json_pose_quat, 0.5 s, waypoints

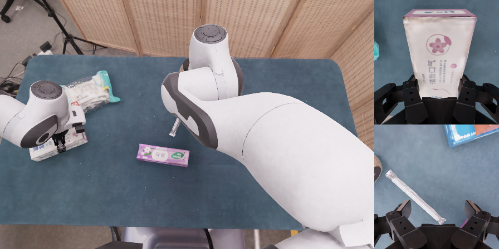R 584 -23 140, -2 0 -100, -87 -49 2, 85. L 431 488 33, -19 34 -92, -88 -48 0, 52. Camera 241 -5 842, 35 3 -94, 9 -100 0
{"right": {"position": [0.584, -0.023, 0.140], "rotation": [0.005, 0.864, -0.503, -0.011], "gripper": 0.085}, "left": {"position": [0.431, 0.488, 0.033], "rotation": [0.100, -0.843, 0.499, 0.173], "gripper": 0.052}}

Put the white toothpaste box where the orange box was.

{"right": {"position": [0.586, -0.018, 0.143], "rotation": [0.003, 0.860, -0.511, -0.002]}, "left": {"position": [0.433, 0.490, 0.037], "rotation": [0.105, -0.842, 0.498, 0.177], "gripper": 0.012}}
